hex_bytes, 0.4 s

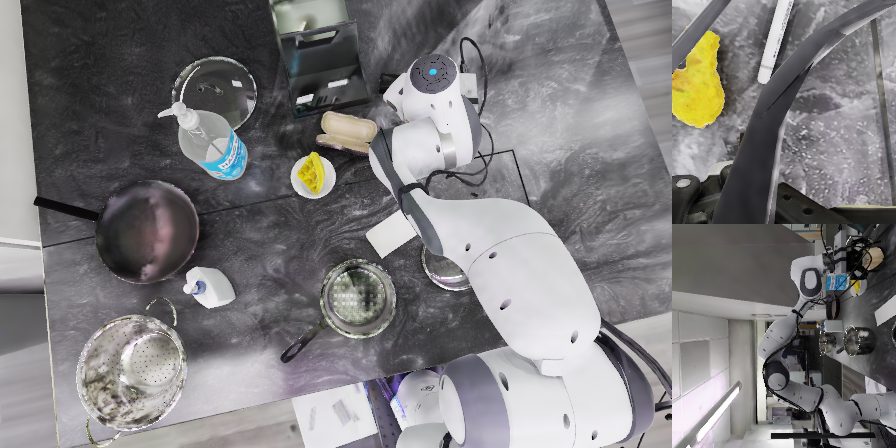R 195 834 337, 17 98 9, 2 9 -100, 90. Camera 935, -2 99 15, 100 2 0

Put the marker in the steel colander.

A4474C8C676A7279AF000
